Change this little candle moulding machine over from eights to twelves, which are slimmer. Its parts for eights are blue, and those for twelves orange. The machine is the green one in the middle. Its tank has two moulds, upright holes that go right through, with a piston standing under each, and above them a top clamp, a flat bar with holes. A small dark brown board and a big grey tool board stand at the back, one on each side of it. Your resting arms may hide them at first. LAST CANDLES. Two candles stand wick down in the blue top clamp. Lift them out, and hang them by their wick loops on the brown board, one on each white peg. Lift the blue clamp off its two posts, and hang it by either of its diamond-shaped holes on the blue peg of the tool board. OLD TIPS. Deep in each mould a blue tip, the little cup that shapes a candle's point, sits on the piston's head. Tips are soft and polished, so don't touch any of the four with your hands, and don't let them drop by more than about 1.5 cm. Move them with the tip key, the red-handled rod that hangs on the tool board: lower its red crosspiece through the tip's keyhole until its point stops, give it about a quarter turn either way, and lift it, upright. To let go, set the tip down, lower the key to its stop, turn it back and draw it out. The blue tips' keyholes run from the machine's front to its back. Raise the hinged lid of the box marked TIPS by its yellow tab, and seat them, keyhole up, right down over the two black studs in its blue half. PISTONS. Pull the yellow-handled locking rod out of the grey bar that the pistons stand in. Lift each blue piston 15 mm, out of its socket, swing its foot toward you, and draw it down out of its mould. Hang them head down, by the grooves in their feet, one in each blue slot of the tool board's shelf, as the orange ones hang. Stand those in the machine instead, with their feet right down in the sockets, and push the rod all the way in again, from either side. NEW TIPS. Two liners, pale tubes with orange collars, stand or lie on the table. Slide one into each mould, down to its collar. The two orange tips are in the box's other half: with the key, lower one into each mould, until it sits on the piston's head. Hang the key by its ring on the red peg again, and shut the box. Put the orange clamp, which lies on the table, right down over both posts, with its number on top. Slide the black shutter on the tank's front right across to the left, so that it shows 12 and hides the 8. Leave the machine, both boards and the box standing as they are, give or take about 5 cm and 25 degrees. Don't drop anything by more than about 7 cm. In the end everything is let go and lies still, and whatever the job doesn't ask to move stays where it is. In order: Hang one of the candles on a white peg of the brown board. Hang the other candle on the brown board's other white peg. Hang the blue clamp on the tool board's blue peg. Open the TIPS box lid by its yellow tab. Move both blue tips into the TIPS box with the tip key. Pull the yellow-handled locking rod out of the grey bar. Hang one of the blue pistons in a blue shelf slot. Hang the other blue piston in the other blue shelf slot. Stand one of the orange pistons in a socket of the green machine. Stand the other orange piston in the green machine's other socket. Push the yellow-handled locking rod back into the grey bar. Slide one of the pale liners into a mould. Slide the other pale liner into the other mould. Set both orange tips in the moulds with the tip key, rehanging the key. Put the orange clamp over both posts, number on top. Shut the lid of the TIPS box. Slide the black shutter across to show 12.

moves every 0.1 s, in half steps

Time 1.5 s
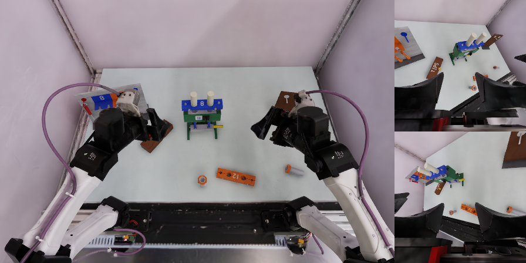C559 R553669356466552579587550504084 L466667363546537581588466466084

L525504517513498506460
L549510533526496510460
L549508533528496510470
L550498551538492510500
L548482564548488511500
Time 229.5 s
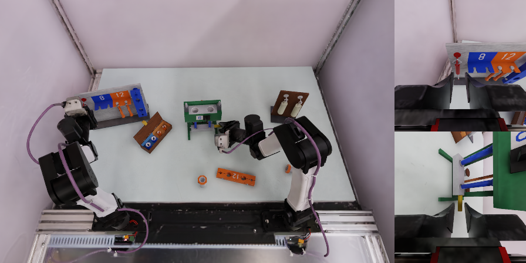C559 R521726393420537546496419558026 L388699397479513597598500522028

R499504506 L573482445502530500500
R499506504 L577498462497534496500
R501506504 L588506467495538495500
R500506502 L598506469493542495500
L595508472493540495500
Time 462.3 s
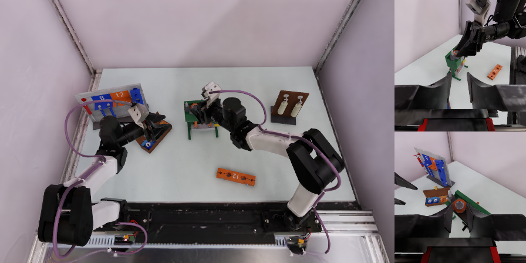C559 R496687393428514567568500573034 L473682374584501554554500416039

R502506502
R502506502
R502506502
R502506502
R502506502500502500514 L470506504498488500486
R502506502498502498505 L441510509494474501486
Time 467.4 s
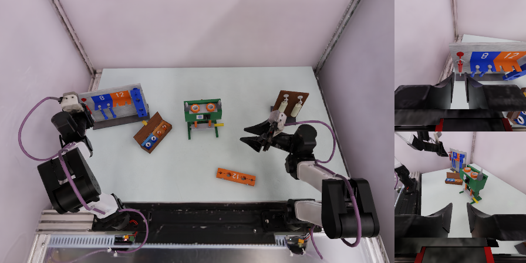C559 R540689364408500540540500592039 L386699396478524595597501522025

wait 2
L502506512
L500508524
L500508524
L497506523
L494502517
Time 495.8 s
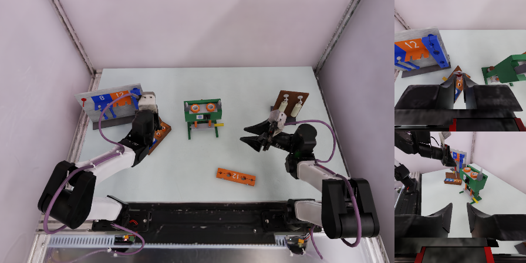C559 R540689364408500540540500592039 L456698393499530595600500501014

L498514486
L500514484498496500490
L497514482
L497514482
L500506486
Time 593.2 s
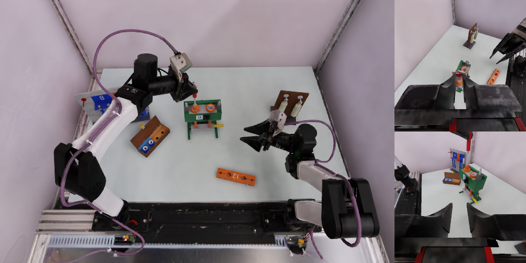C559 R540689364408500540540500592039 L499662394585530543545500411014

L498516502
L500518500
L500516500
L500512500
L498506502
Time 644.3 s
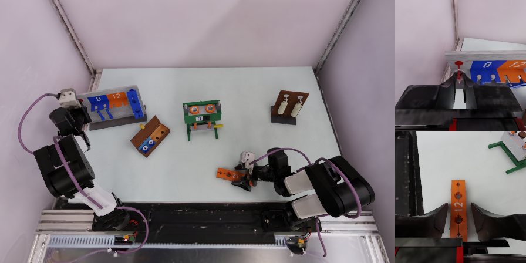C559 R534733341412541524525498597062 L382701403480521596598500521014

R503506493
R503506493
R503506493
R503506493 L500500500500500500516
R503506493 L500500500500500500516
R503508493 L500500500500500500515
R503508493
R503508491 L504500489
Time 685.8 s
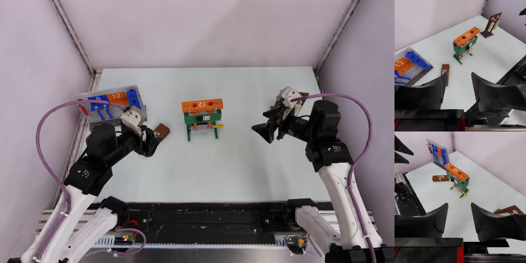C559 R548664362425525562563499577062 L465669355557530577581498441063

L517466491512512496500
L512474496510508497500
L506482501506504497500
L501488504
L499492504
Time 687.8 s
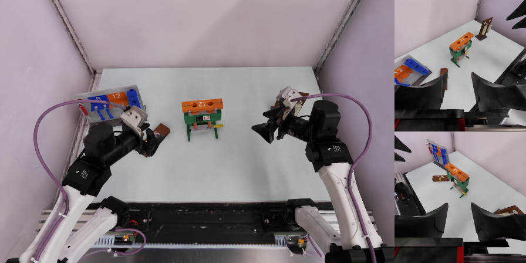C559 R548664362425525562563499577062 L467665354562525575577500436063

done
